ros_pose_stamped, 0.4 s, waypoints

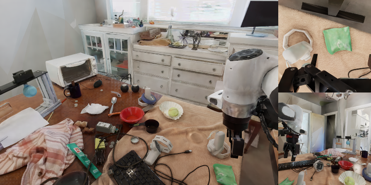R 295 51 179, -18 -8 -98, -22 97 -4, 89. Camera 386 533 625, 45 -73 -51, -85 -52 -1
pose: {position: {x: 0.2946, y: 0.0511, z: 0.1786}, orientation: {x: 0.108, y: -0.989, z: 0.031, w: 0.094}}
gripper: {position: 0.0886}

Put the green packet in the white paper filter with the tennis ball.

pose: {position: {x: 0.2914, y: 0.0584, z: 0.0821}, orientation: {x: 0.150, y: -0.973, z: 0.021, w: 0.175}}
